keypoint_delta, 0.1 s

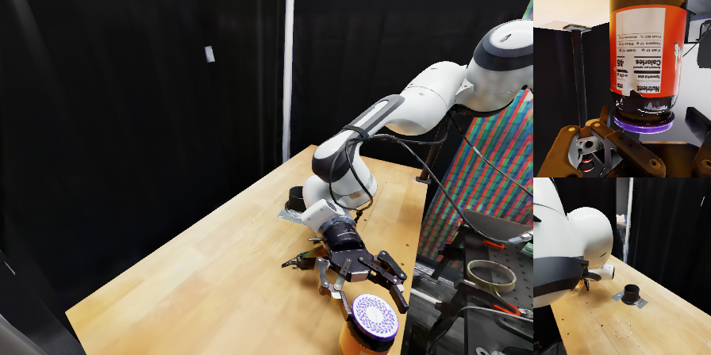R 167 352 181, 10 7 -99, 99 -1 10, 84. Camera 478, -1 50 87, 100 1 0

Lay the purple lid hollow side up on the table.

R497499497495500502496504498
